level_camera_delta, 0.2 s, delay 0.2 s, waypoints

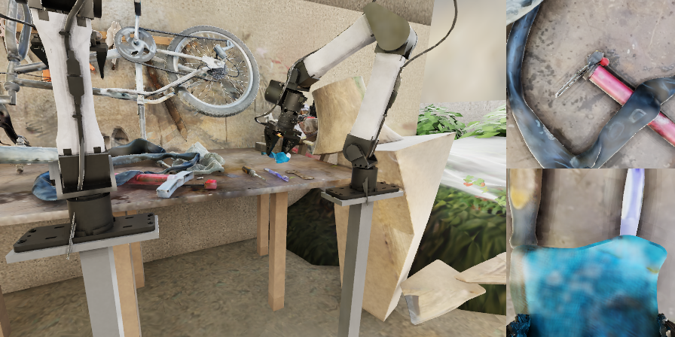R 76 125 804, -30 95 12, 86 21 47, 57. L -424 -96 637, -18 88 45, 92 -2 40, 94. Camera 207, 0 22 98, 100 0 0

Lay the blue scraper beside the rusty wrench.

R555495505498495501459 L500500500
